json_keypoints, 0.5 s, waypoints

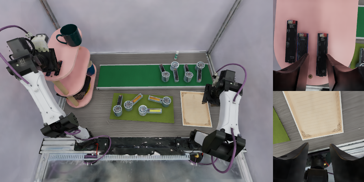R 197 -377 184, 32 -10 -94, -29 -96 0, 43. L 309 435 391, 76 6 -65, 7 -100 -2, 33. Camera -166 16 966, 49 2 -87, 0 -100 -2
{"right": {"points": [158.8, -365.4, 297.4, 206.4, -346.9, 184.4, 187.9, -406.9, 184.2]}, "left": {"points": [217.3, 426.8, 468.5, 310.5, 408.0, 390.6, 306.9, 461.1, 391.7]}}

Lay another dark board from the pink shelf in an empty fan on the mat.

{"right": {"points": [158.7, -365.3, 297.6, 206.5, -346.5, 184.6, 187.8, -407.2, 184.4]}, "left": {"points": [214.9, 423.9, 467.8, 308.3, 399.5, 391.7, 306.7, 452.7, 391.3]}}
